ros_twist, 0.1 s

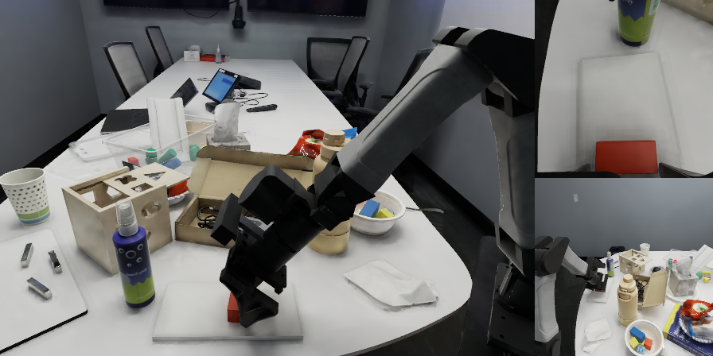R 361 229 25, 52 34 -78, 53 -85 -1, 74. Camera 111 554 458, 51 -74 -44, -82 -58 3

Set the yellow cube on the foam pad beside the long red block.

twist: {linear: {x: -0.106, y: -0.119, z: 0.131}, angular: {x: -0.19, y: 0.03, z: -0.09}}
gripper: {position: 0.074}
